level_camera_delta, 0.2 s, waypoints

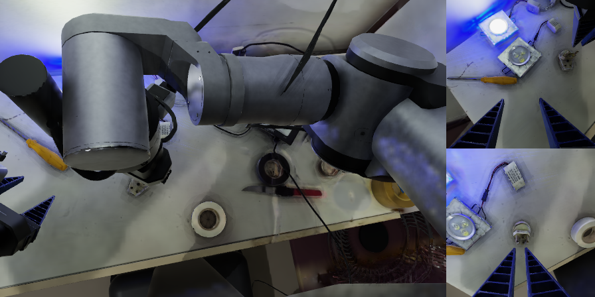R -54 543 88, 3 100 -1, 90 -3 -44, 16. L -205 528 53, 32 78 54, 85 1 -52, 55. Camera 623, 16 96 24, 99 -17 0

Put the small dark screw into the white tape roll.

R496506493501506501499 L500500500500500500499
